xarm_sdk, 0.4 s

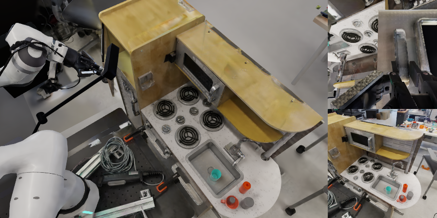R 303 410 340, 62 -30 -72, 43 90 -1, 24. Camera 181 -303 1152, 27 42 -86, 84 -54 0
arm.set_servo_cartesian([302.6, 410.2, 340.3, -179.3, 43.5, 155.0])
arm.set_gripper_position(232)

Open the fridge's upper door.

arm.set_servo_cartesian([231.4, 497.7, 343.8, -179.7, 45.1, 142.1])
arm.set_gripper_position(0)
